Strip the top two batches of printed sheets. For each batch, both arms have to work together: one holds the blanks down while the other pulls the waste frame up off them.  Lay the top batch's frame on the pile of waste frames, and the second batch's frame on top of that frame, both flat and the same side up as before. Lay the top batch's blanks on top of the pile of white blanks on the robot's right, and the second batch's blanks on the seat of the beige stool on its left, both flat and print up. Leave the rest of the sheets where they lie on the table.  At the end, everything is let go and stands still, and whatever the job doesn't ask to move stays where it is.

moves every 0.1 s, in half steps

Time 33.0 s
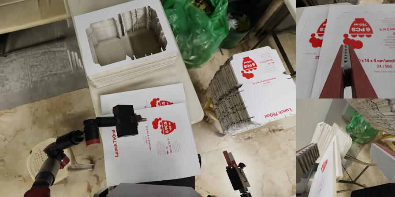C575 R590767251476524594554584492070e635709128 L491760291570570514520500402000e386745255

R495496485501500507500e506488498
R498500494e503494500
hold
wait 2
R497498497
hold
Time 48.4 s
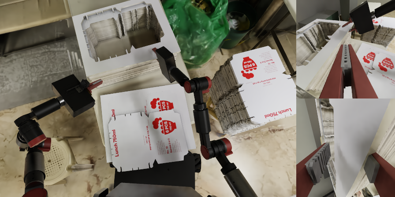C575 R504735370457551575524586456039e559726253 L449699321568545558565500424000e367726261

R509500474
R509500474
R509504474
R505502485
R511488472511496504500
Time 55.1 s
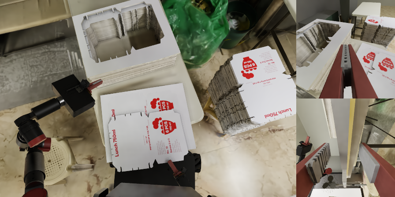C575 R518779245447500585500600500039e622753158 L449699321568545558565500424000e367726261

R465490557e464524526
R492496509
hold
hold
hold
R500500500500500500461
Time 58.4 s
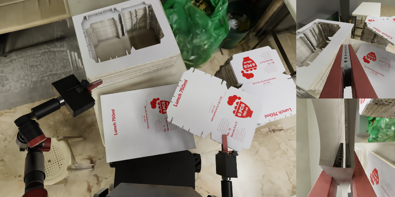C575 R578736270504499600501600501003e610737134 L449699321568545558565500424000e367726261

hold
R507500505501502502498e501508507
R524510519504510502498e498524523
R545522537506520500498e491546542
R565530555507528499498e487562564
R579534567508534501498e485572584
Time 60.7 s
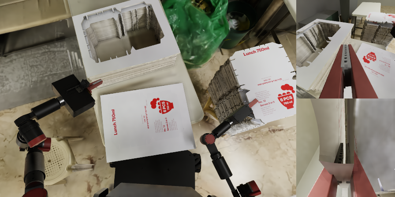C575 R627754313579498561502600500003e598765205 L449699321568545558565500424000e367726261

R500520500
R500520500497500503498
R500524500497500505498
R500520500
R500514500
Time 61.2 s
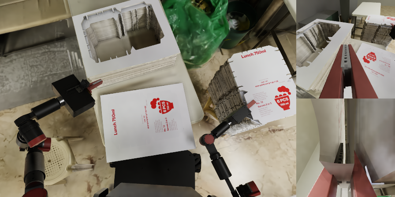C575 R627759313579502561499600499003e598765204 L449699321568545558565500424000e367726261

R497500500499500498514
R496488498499500498512
R500486500492500507518
R504488502486500515511
R504488505481500524518
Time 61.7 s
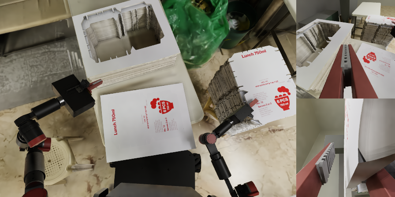C575 R628756313579511561492599492030e595765206 L449699321568545558565500424000e367726261

R505486506478500530514
R507494508478500530509
R505500506478498530500
R502502506478498530500
R502504506478500530500
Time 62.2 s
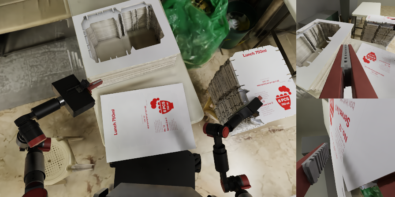C575 R629755314571545554465589472043e585762216 L449699321568545558565500424000e367726261

R490504498486500517500
R480500489
R476502484
R477504483
R478502484
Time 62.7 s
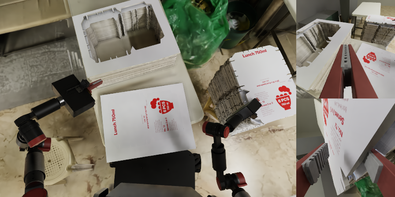C575 R625755311569550552460586469043e581760218 L449699321568545558565500424000e367726261

R478500484
R477502483
R482502489
R484498490503498495500
R481492487506498492500
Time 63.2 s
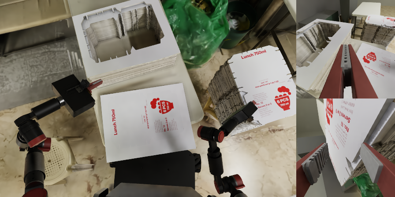C575 R619753307570547554463588471043e579761214 L449699321568545558565500424000e367726261

R483492486505498490500
R487494490503500492500
R481484487510500484500
R474474482518498474500
R472472479518498472500
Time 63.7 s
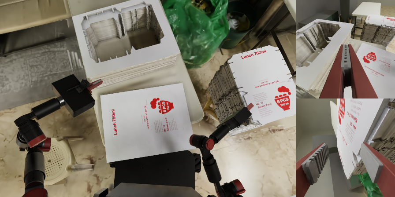C575 R614747303576528559477596483043e580763206 L449699321568545558565500424000e367726261

R472470479518498472500
R482484489510498484500
R496500498
R500504500
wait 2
L503508510497498500500e504502502
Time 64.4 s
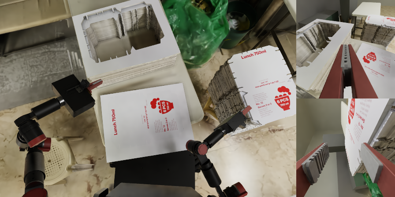C575 R611744301578517561487599490043e583764202 L449700321568545558565500424000e368727261

L515532532490496498500e517512504
L530568556485490497500e532526504
L546604571479486500500e548536504
L561638574477486504500e561542503
L573664564479488510500e567546498
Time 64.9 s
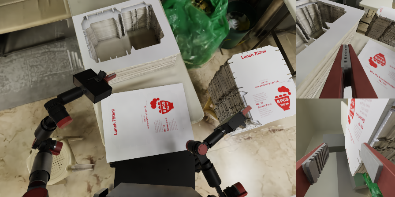C575 R611744301578517561487599490043e583764202 L461726338561556556573489432000e379734262

L582678546482490516500e574546494
L588676522489494520500e574542491
L585658504495500522500e569536488
L576630490499504520500e562530489
L561594485500504516500e549522489
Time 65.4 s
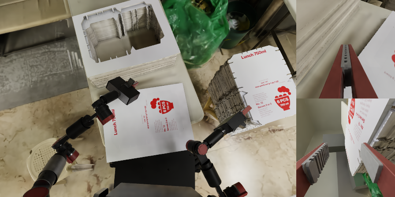C575 R611744301578517561487599490043e583764202 L482768341548570553576498435000e396744260

L538554489502504509500e529512494
L515520495e510504497
L502504499
hold
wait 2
L498508507
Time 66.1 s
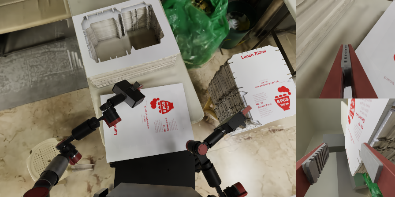C575 R611744301578517561487599490043e583764202 L486772340547571553574500433000e399745259

L499518514
L497522515
L497522515
L497522515
L498514510
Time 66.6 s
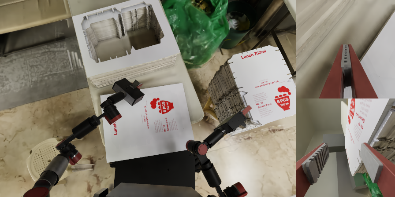C575 R611744301578517561487599490043e583764202 L484778344547571553575500433000e399745259

L500516500
L502524496
L500516497
L502504487500506500500
L505500475500512500500
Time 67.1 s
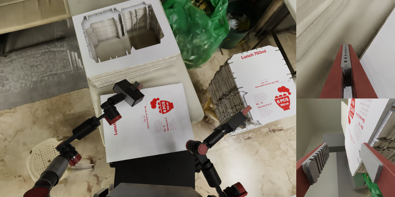C575 R611744301578517561487599490043e583764202 L485781343549570551573500431000e398746258

L505500472498512501500
L503502473498512501500
L504502470500512500500
L505502472500512500500
L505504472500512500500
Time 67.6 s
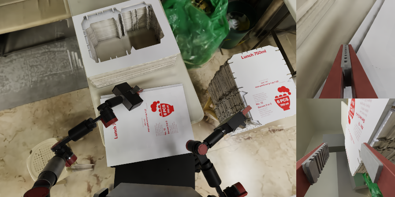C575 R611744301578517561487599490043e583764202 L486781336554570546565501424000e393746257

L504502470500512500500
L504502470498512501500
L505504469497512500500e495506491
L505504469497512500500e495508488
L505502469498510501500
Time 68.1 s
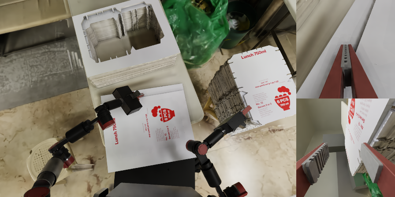C575 R611744301578517561487599490043e583764202 L487780329558571540556501417000e390746256

L504502470500512500500
L505504469499512498500
L505504469498512501500
L504502470498512501500
L505502469499512498500e497506490
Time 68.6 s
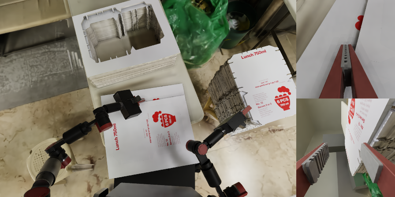C575 R611744301578517561487599490043e583764202 L488780322563571533546501411000e387746255

L504504470500512500500e500508487
L503490476498510501500
L503476482497510500500
L501472486500508500500
L501472486
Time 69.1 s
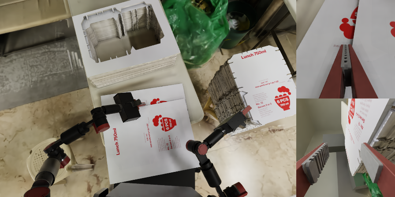C575 R611744301578517561487599490043e583764202 L489777315565571527538500407000e386745255

L499460453500512500500
L497446423500522500500
L498442415500522500500e487496498
L498442415500522500500e496500498
L498468449500514500500
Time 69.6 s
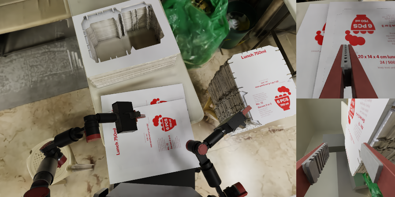C575 R611744301578517561487599490043e583764201 L489763296569571514521500402000e383743256

L499492490
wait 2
R503500497e502500496
R506498489505502496500e507502483
R509496477509502489500e517504467
R510492465513500484500e527506448
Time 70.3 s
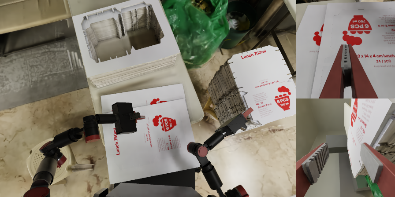C575 R613744298579510560492600494043e586765196 L489763295569571514520500402000e382743256

R506492458517496480500e532504433
R498490452519490476500e537500418
R484490448518484474500e542492408
R467492444516476473500e547484401
R446496441515468474500e552474395
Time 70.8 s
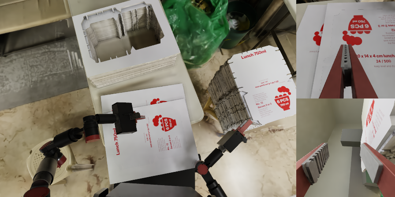C575 R608741284568481571513598513043e597762173 L489763295569571514520500402000e382743256

R425508435512460477500e552464392
R407516432506452479500e555452392
R392526424500446484500e556442396
R382538412495440488500e556432402
R377548400488438492500e553424412
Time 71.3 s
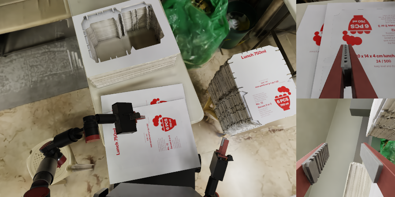C575 R580747264522472593517595525043e611748147 L489763295569571514520500402000e382743256

R376550390482440497500e551422424
R383552382479442503500e547422435
R393548376477446504500e542424448
R407544374475452505500e539428456
R425534385477460504500e534436468
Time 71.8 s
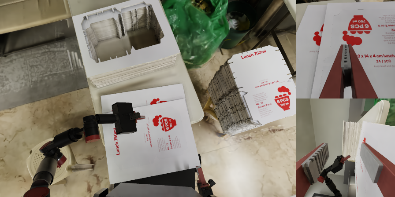C575 R551760232474491596503599510043e623729131 L489763295569571514520500402000e382743256

R443526404480468504500e526448478
R460518426483478504500e518460484
R479508457491488502500e511478491
R493502485e503492497
hold
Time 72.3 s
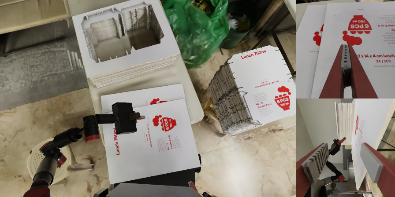C575 R543763218460500592500600500043e626722128 L489763295569571514520500402000e382743256

hold
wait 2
R493524501e488516505
R477578510e461554515
R462610520e441580530
R463586521e450568530
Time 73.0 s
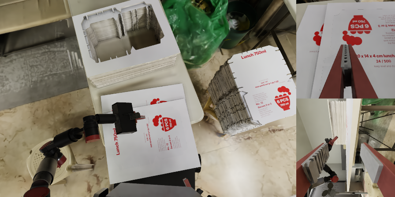C575 R538780220460500592501600500043e619731131 L489763295569571514520500402000e382743256

R482534513e479530515
R495504504
hold
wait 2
R488500532e491512508
R462498588e473538526
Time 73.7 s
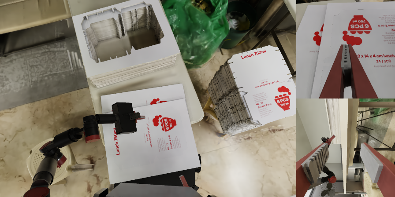C575 R534782226459501591500600500043e615736134 L489763295569571514520500402000e382743256

R457494597e469544532
R478494551e483522517
R495498510
hold
hold
hold
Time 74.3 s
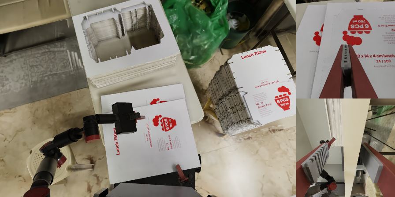C575 R530781236460499592500600501043e611742138 L489763295569571514520500402000e382743256

R500500500500500500460 L499510496
R500500500500500500460 L498522489
R500500500500500500467 L497526487
R500500500500500500479 L498526489
R500500500500500500491 L498524489e506522474
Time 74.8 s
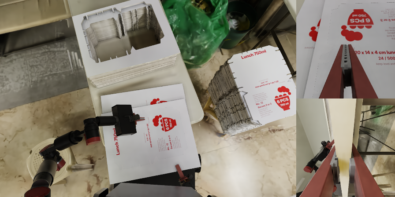C575 R530782236460500592500600500008e611742138 L488768293569571514520500402000e381746252

R501498502500500500493 L497526487e506524471
R501498502500500500493 L498528486
R500500500500500500493 L498520491
L498520494
L499524493
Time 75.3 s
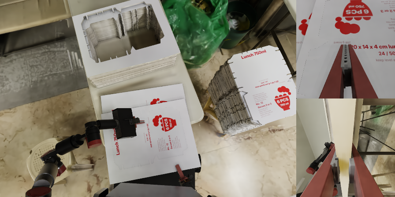C575 R530782236460500592500600500008e611742138 L488774290569571514520500402000e381750246

L498526491e505518475
L499526493e506518474
L500516494
L499516498
L500522500
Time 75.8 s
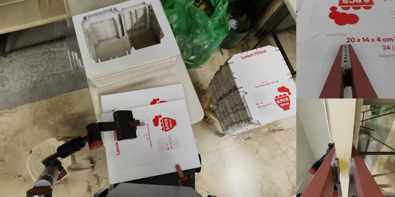C575 R530782236460500592500600500008e611741138 L488779289569571514520500402000e382752242

R500490500496500498493 L500514500
R500482500493500498493 L498506501
R500478500
R500474500
R499484498501500502493 Le509506492
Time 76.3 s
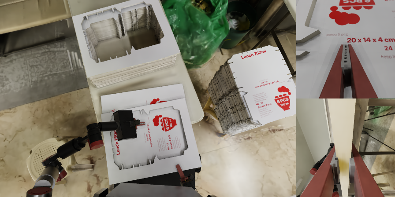C575 R530777236460504591502600497008e612738135 L488780289570570514520500402000e382753241

R499484498505500503493 Le509508492
R500474500510500502493
R500478500508500503493
R497464527501498504493 L492460518
R494450555500496503493 L487418537
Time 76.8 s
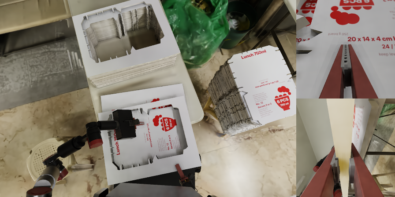C575 R529770239458499591501600501008e613739136 L487776291569571513520499402000e382752243

R495442565500496503493 L480406544503498497538
R495444565500496500493 L476406542509496495538
R495444562501496502493 L463412540513494494530
R494444563500496503493 L456416538518492493518
R494442563500494503493 L448418537521490490506
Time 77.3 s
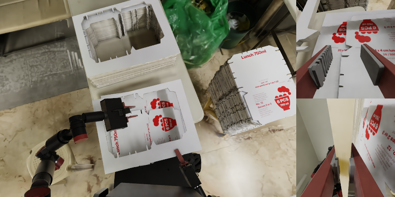C575 R527755257454499589501600502008e612744141 L478751302572565525525509404038e376744251

R495440562 L443416535524490488500
R496442554500498503493 L439416537525488489500
R497442545500496503493 L441418535523488490500
R496442535 L442418537525490489500
R499442530 L442416537525490489500
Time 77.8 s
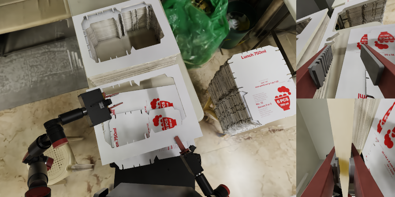C575 R526740269451499587501600502008e604750147 L462728313574548546537528411038e365740246

R501442528498498501493 L442416534522488489500
R498442528 L441416535524488488500
R497442537 L443416535524488488500
R494442542 L442416534524488488500e469482482
R491442550 L441414535525488489500e473482484
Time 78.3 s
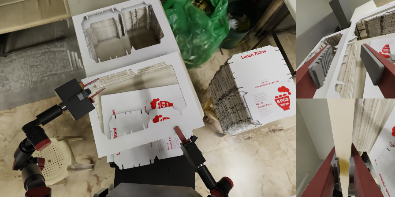C575 R524725279450500587502600501008e588755155 L446704322573527563550542425038e357736241

R490442556e419524575 L442416537523490490500
R490440559e420520585 L441416535524490488500
R488438560 L442414534524488488500
R495462534 L469450519513492494500
R498488507 L493490504
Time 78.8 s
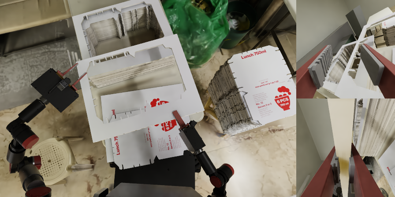C575 R522713292451499587501600502008e571759173 L433686330568509573560550438038e354734239

hold
hold
hold
hold
hold
hold
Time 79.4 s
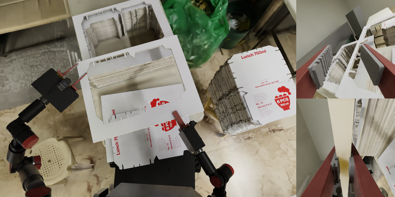C575 R522713291451499587501600501008e571759173 L433686330568509573560550437038e354734239

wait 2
R497500503501498502493e507504508
R486502512501496502493e507508518
R474506522503494503493e503508531
R462508533504490505493e504510541
R451510542504488505493e503512556
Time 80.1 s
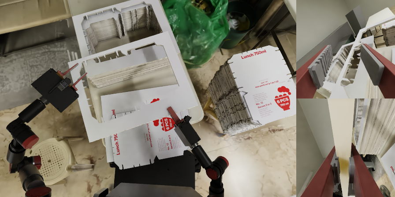C575 R515715297445496584498600503008e572761181 L433686330568509573560550437038e354734239

R445512553504488505493e505512567
R442514561504488505493e506508577
R440518568504490505493e506504584
R442520576503490503493e506500590
R448522584501492502493e506494595
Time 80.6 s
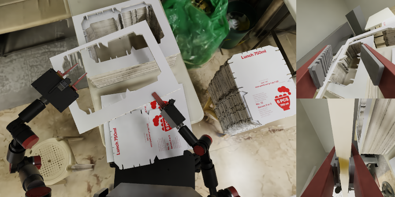C575 R500720316437492577493600505008e574762202 L433686330568509573560550437038e354734239

R455522592e507486597
R464524597499498498493e507480597
R477526602497500497493e507474597
R489522607497504497493e507468591
R502520607499508496493e505464585
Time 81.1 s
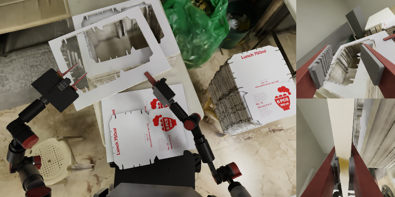C575 R493727343438494578495600504008e575756227 L433686330568509573560550437038e354734239

R513518605499512496493e506462577
R522514600498512494493e506460571
R530508590498512494493e505460561
R532504578499514496493e503464550
R531502563499512496493e504470539
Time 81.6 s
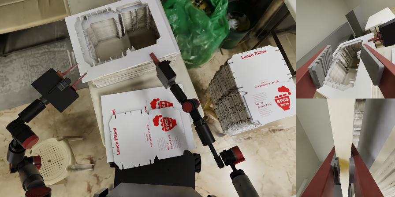C575 R500730367447498585499600502008e577746244 L433686330568509573560550437038e354734239

R526500546499508496493e502478527
R517498525e500488516
R505498509e500496506
hold
hold
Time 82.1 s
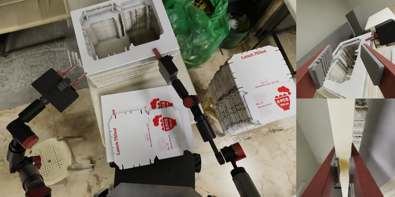C575 R503730372450499586501600502008e577743247 L433686330568509573560550437038e354734239

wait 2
R500512500499500498493
R500524500496500498493
R500524500495500497493
R500520500
R500518500
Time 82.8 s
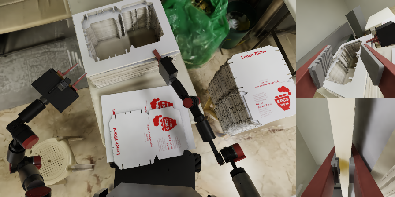C575 R503735372450502586501600499008e575743246 L433686330568509573560550437038e354734239

R502504499502500499514
R502492496502500499507
R499488498492500494514
R497490503484500487509
R495492504474500482517
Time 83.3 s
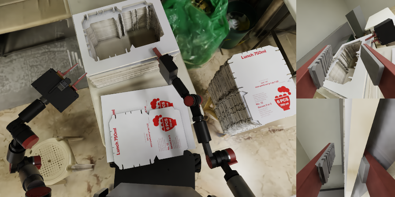C575 R503732372450512586506599490030e566741244 L433686330568509573560550437038e354734239

R497492508469500479512
R494496505469500479505
R497502505469500479500
R497502505469500476500
R498502504469498476500
